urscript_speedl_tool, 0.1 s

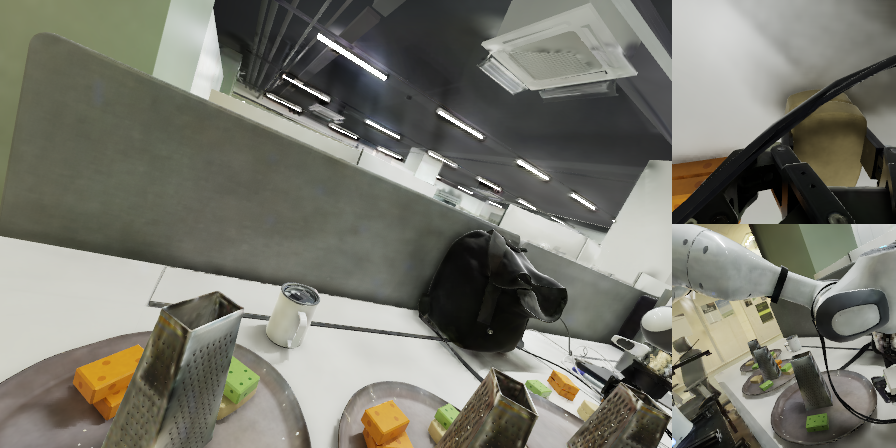R 875 313 596, -14 99 6, -43 0 -90, 51. Camera 346, 6 16 99, 93 -36 0

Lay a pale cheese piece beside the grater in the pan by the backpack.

speedl(in_tool([0.009, 0.005, -0.005, 0.00, 0.00, 0.00]), a=5)
rq_move(226)
